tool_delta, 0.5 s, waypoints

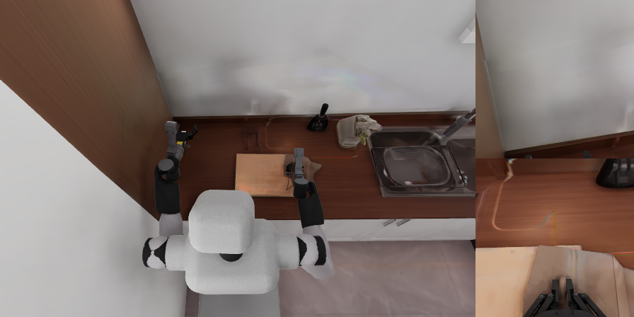R 263 1218 640, 5 63 77, 100 0 -7, 10. L -261 964 708, 12 23 97, 99 2 -13, 70. Camera 1255, -2 87 49, 100 2 0

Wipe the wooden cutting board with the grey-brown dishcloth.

R449509443497499502490
